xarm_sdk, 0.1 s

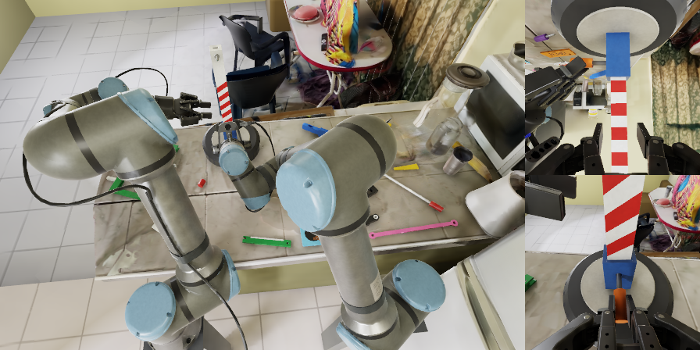R 558 121 110, 77 6 -64, 8 -100 0, 17. L 624 185 214, 8 -96 -26, 100 9 0, 47. Camera -155 49 945, 56 -3 -83, -9 -100 -3
right.set_servo_cartesian([557.9, 120.5, 109.8, 179.8, -50.2, 5.0])
right.set_gripper_position(166)
left.set_servo_cartesian([623.8, 185.3, 214.0, -179.3, 75.0, 95.7])
left.set_gripper_position(460)

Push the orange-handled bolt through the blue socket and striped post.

right.set_servo_cartesian([562.2, 121.1, 109.9, 179.7, -50.1, 5.0])
right.set_gripper_position(4)
left.set_servo_cartesian([623.8, 185.3, 213.9, -178.8, 75.0, 96.1])
left.set_gripper_position(456)
